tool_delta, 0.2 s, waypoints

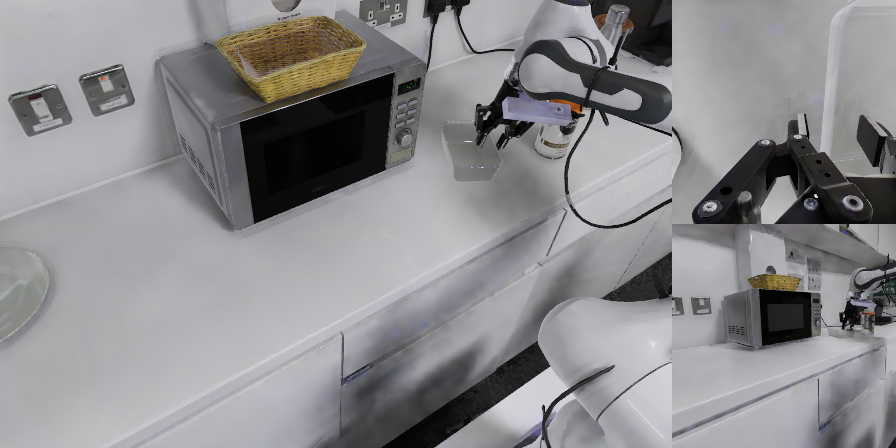R 351 699 951, -18 98 8, -98 -18 -5, 44. Camera 741, 0 71 70, 100 0 0

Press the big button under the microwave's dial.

R505508462499496496495
